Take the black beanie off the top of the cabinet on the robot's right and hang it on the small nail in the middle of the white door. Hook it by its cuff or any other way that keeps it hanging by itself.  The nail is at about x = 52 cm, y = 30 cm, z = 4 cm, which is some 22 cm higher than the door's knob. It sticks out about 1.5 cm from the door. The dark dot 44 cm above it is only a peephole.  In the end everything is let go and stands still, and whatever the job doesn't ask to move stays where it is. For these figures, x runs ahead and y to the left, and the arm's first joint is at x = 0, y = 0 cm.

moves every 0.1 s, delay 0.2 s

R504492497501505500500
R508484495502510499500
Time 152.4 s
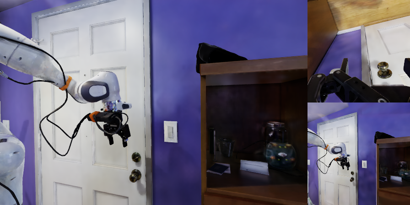C501 R456556434511599509417504555088e358463355

R515470490504520499500
R521457486506527498500
R524446482507533498500
R524440480508536498500
R524437480509538499500
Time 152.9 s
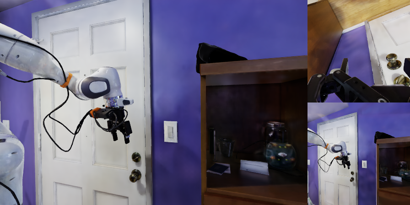C501 R462550432515598511428503570088e356464355

R524437480509539499500
R524438481510540499500
R524439482510540500500
R524440482510539500500
R525440482511539500500
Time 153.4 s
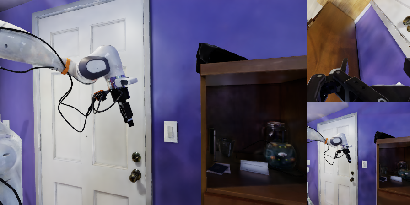C501 R472528424525596514469495595088e350464357

R527440482511539500500
R528441483512539500500
R530441483512539500500
R530442484513539500500
R531442484513538500500
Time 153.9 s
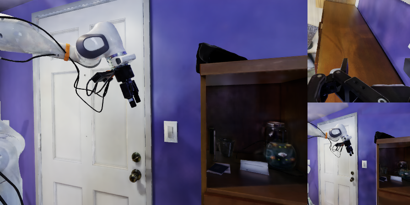C501 R482505416536592514516480597088e349464361

R531442484514538499500
R532441484515538499500
R532441484515537499500
R533442483516537499500
R535443482517537498500
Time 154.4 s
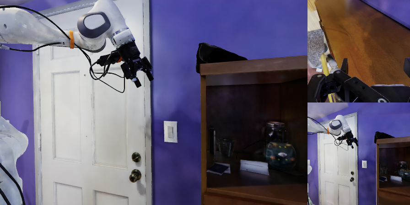C501 R493483409546588510556462573088e352462368

R538446481517537498500
R541448479518536497500
R544451477518536497500
R547453474518536496500
R550455472519536495500
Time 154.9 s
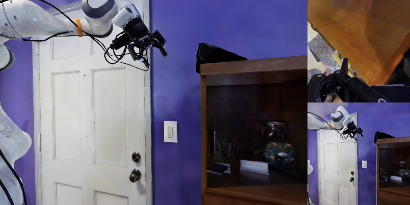C501 R506463400556583506578445531088e362460374

R552457470519536495500
R549461471517532495500
R545465473515529496500
R537471479512524497500
R529476483509520498500
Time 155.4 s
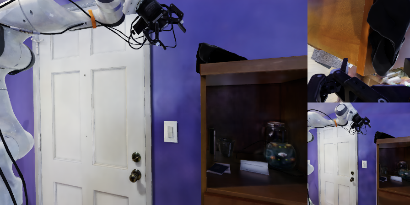C501 R522448390564577500576437483088e377459378

R519484489506513499500
R511489493503508500500
R505494495501505500500
R502496495501504501500
R500497495501503501500
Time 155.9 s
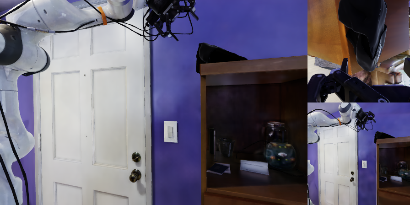C501 R531442386566575496569437465088e388461379

R499498496
R500498496
R501499498
hold
hold
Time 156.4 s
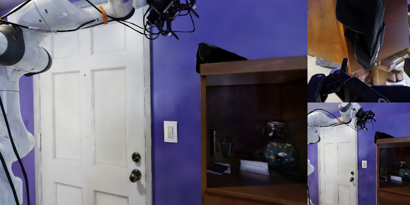C501 R531441385565575495569438462088e390461379

hold
hold
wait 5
R501504499497502501500
R504508499494504502500
R509515500490507505500
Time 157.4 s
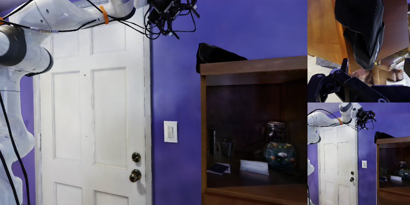C501 R531441385565575494568438462088e391461380

R515521504488509506500
R523528504486511507500
R529533503486512507500
R531534498489509505494
R532534495493505502494
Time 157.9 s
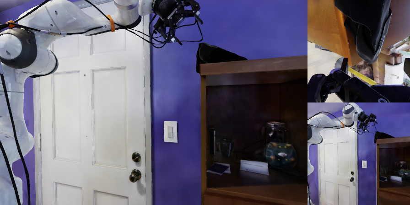C501 R534448382558578476569438463088e397463382

R527529493497502501492
R523524492
R519517492
R515514494
R511511497
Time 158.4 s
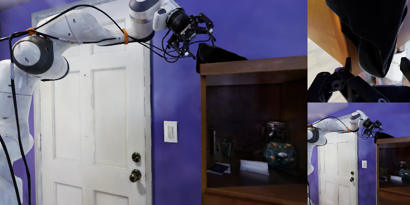C501 R543461379551579465570438463079e406467384

R509509500500498498500
R507506502501498498500
R506504503501498498500
R505503503501498498460
R505503504501498498460
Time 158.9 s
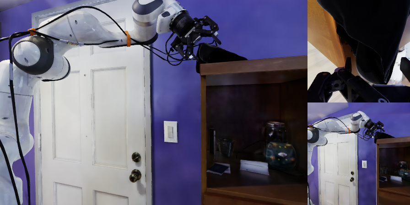C501 R546464377551578465569438463079e407467384

R505503504501498498460
R505503504501498498460
R503503503501498498460
R500503503501499499460
R498502502501499500460
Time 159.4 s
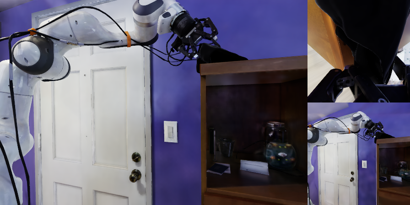C501 R547464377553578465569437464056e406467384

R496502502
R496502502
R497502502
R497502502
R498502502
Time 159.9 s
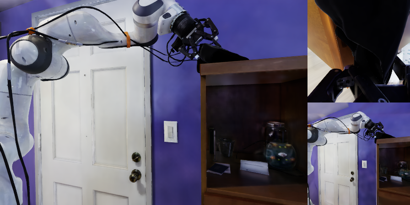C501 R548464377554577466568436464056e405466383

R499502501
R499502501
R499502501
R499502501
R499502501
R499502501
R499502501
R499502501
R499502501
R499502501
R499502501
R499502501
R491492502
R483483503
R468467509497497502490
R457452513495493501490
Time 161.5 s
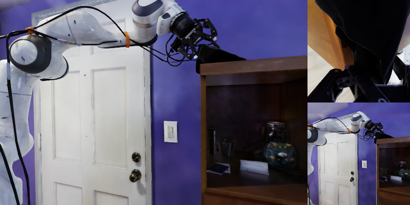C501 R546465378553578466569438464056e404466384

R447451526487483505490
R440456536481474508490
R440466543475468511490
R441475546471464512490
R445485542469463512490
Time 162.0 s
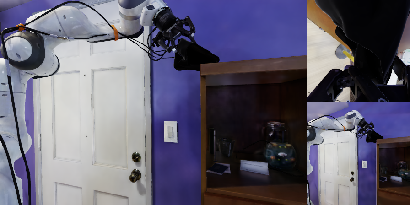C501 R528456390549581468581444482056e396463384

R448491538468462511490
R451503532468462511490
R452512528468462510490
R453521525467462509490
R453527523467462508490
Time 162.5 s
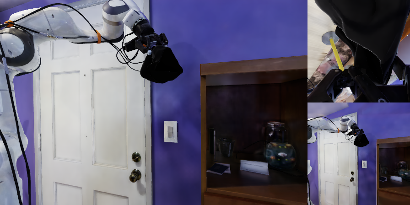C501 R505456410548581465586466539056e381460384

R455530524467461507490
R457532525467459505490
R459532525467459504490
R460531526467458504490
R461530527467458503490
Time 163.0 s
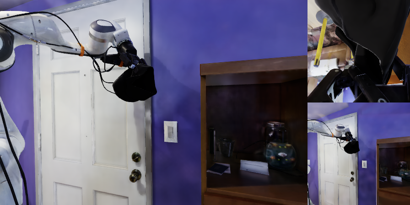C501 R485472423549577460559504580056e365459377

R462529529467458502490
R463528531467458501490
R463527533467458501490
R464526534467457500490
R465526536467457500490
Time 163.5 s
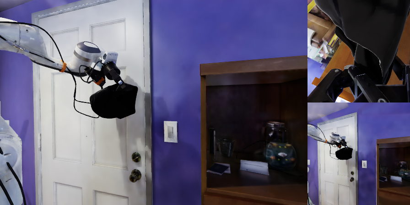C501 R465491434559569458513544589056e353461368

R465525537467457499490
R464525539467458498490
R464525541466458497490
R463525543466458496490
R463525545466458495490
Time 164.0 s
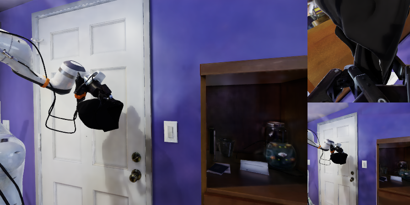C501 R447509446572559464469574560056e349464361

R463525547466458495490
R462525549466458494490
R460526551466458494490
R459527554465458492490
R457529556465459491490
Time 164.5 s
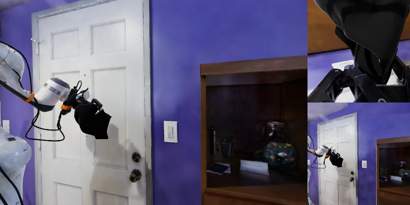C501 R430526457586547478453588504056e350464358

R455531558465459490490
R453534560465460490490
R451535561465460489490
R450537561465460488490
R447539562466460487490
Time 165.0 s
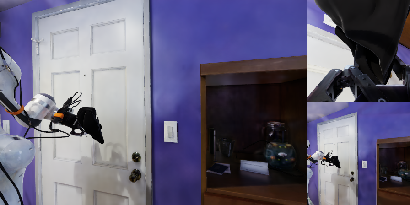C501 R414541469594534500471579446056e353463362

R445541562466461486490
R443543562466461485490
R441544562466462484490
R444541557470465485490
R447537553473469487490
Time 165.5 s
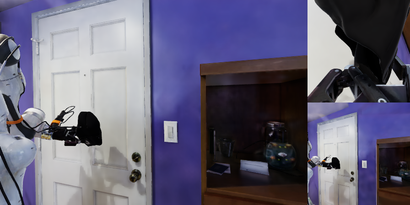C501 R398557483593524529515548413056e357460377

R454528547479475490490
R460520543484480492490
R469509536491486495490
R476502531495490498490
R480497527498493500490
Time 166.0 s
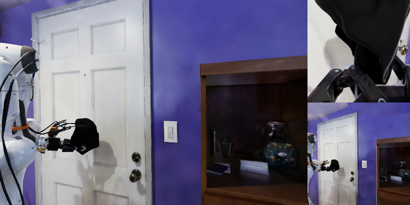C501 R386571493584523549546515413056e362461393

R482494525500494500490
R483493524501494500490
R484493523501494500490
R487495519501495501490
R492498512
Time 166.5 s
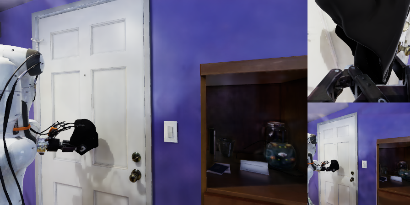C501 R383572496583523552550511414056e363462397

R497501506
R500502502
R502502500
R502501499
hold
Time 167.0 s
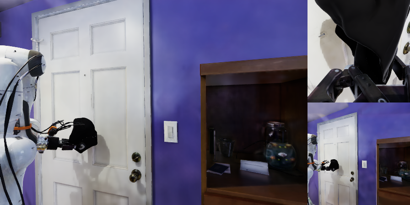C501 R380570500581523555553512416056e363462398

hold
hold
hold
hold
hold
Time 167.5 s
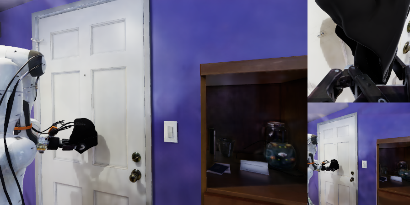C501 R380571500581523554553512416056e364462399

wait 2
R496499505
R491499512
R482499523500500499490
R475501534500501498490
R474504540
R475509543
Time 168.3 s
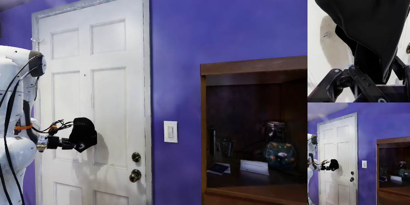C501 R378569503580523556554513417056e364462400

R485512539499503499490
R495512535499503499490
R502511527499503498490
R504509521499503498490
R503507516499502498490
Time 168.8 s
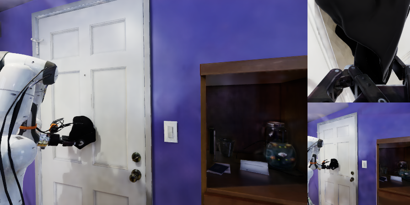C501 R372569517579522556555514417056e368467413

R502506512499502498490
R500505511
R499504511499501497490
R499504510499501497490
R498504510499500497490
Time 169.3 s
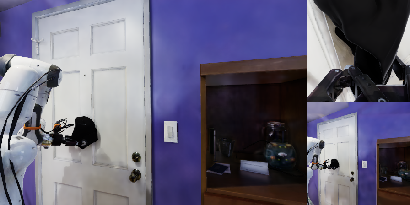C501 R374570521580523555553514417056e370469417

R498503510
R498503509
R498503509
R498503509
R498503509
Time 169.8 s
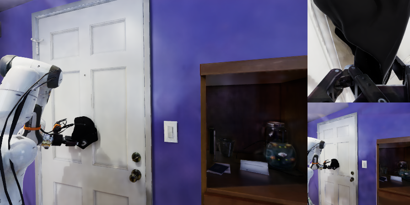C501 R374570521581522555553513416056e370469417

R498503509
R498503509
R498503509
R498503509
R498503509
R498503509
R498502505498500500490
R498501501497500500490
R498500497495500501490
R497499493494500501490
R498503493495501501490
R500507493496501501490
R501512493497501501490
R502516493497501501490
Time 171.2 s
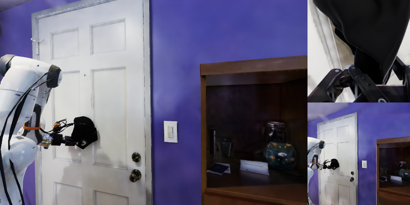C501 R373570521581523554554510416056e370469417

R503520493498501501490
R504522494
R504521496
R504518497
R503515497
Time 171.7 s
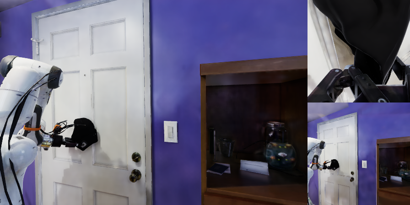C501 R374573520580525554554508416056e370470418

R502513497
R501511497
R501509497
R501508497
R500507497
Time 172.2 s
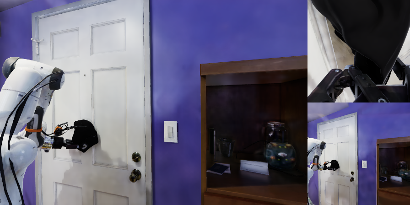C501 R375576520580526554554507416056e371471420

R500507497
R500507497
R500505497
R500505497
R500505497
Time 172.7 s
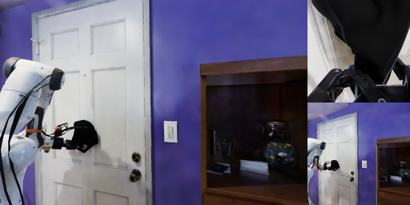C501 R375577520580525554554508416056e371471421

R500504497
R500504498
R499504498
R499504498
R499504498
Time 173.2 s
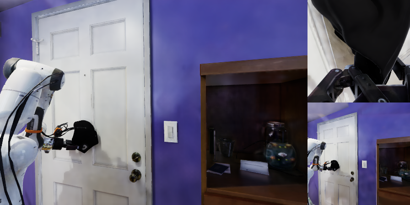C501 R375577520581524554553509416055e371471421

R499504498
R499504498
R499504498
R499504498
R499504498
R499504498
R500502499
R500500500
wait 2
R500500500500500500514
R500500500500500500508
R500500500500500500508
R500498501
R501492503
R502489504
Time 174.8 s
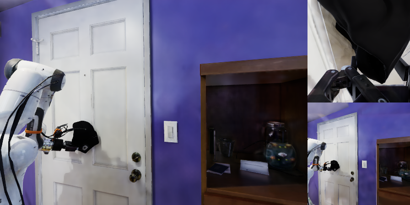C501 R375580519581526553553508416063e371472422

R502489503
R502490502
R502492500
R502494500
R502497499
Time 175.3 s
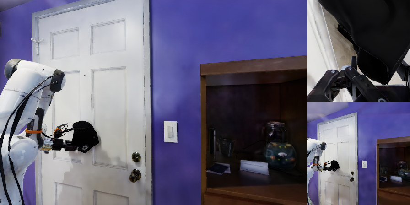C501 R374578520581525553553509416063e371472422

R501499498
R501500498
R501500498
hold
hold
hold
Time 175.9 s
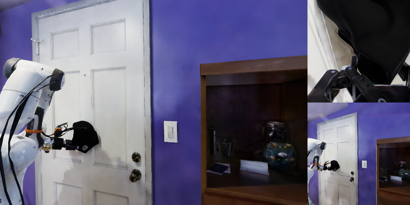C501 R375577520581524554553510416063e371472421

hold
hold
hold
R498500500500500500524
R496500499500500500524
R494499497500500500522
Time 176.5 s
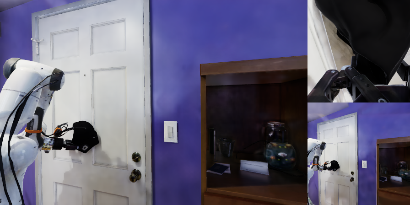C501 R375577520581524554553509416064e370471421

R491498495500500500513
R481495488
R472491480
R462487472
R456483468
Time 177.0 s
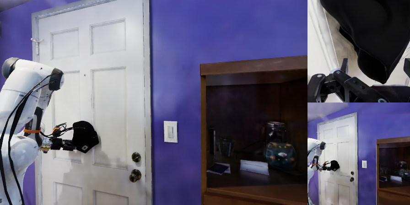C501 R372577519580525554554509416088e369471420

R459483468
R463484471
R473488477
R481491482
R490494489
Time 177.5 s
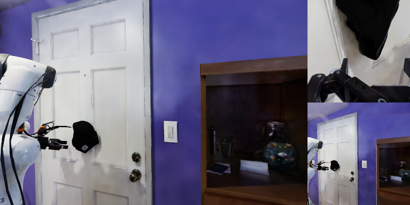C501 R356572509580525555554509417088e364469416

R496496493
R500498496
R500498497
R500498497
R500498497
R499499497
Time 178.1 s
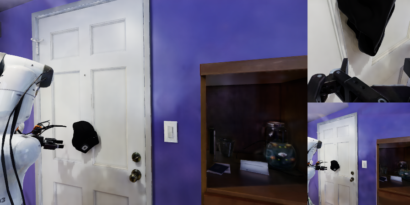C501 R353571506580524555554510417088e362468415

hold
hold
hold
hold
R501501502
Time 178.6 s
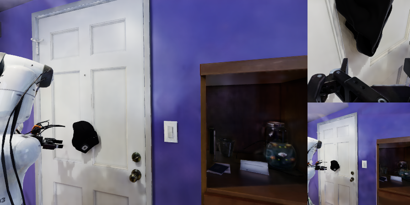C501 R353570505581524554553509416088e362468414

R501501502
R501501502
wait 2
R499502501
R499502501
R499502500
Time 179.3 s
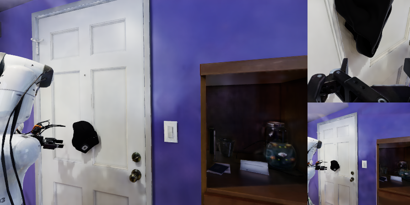C501 R353570505581524554553509416088e362468415

R499502500
hold
hold
hold
hold
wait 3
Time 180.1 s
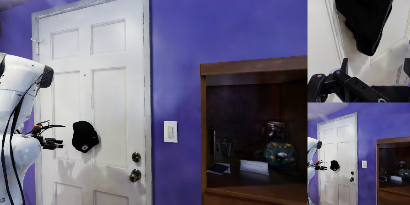C501 R353571505581524554553509416088e362468415

hold
hold
